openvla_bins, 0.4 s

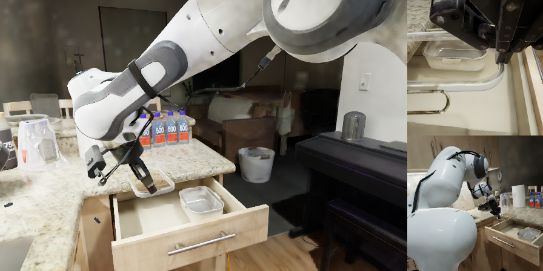R -146 150 683, 37 82 43, 47 23 -85, 3. Camera 358, -1 -97 -24

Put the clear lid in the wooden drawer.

130 130 119 128 141 132 1
